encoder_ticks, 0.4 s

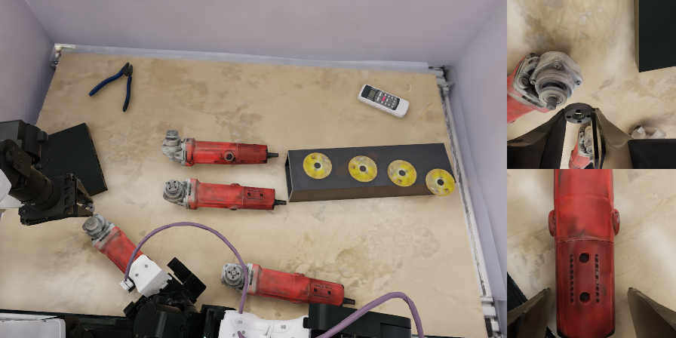R joints 87 114 60 12 28 21, 114 153 30, 51 61 -61, 77 -64 0, 73. L joints 12 88 64 -65 1 -91, 266 322 104, 0 -1 -100, 98 22 0, 27. Camera 42 -24 822, 41 -1 -91, 3 -100 2
3040,3342,2735,2180,2365,2283,73,2189,3052,2780,1310,2061,1012,27

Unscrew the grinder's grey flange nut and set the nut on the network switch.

3043,3320,2750,2112,2370,2283,74,2189,3235,2958,1315,2052,1529,0
